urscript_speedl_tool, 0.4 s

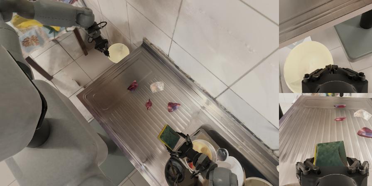R 165 938 63, -54 64 55, 69 -4 72, 89. L -199 996 584, 33 89 -31, -89 19 -41, 4. Camera 949, 0 95 32, 100 0 0

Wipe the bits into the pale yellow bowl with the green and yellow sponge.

speedl(in_tool([0.009, 0.001, 0.015, -0.01, 0.13, 0.00]), a=5) # right
rq_move(0) # right
speedl(in_tool([0.032, -0.011, 0.018, 0.00, 0.00, 0.00]), a=5) # left
rq_move(255) # left
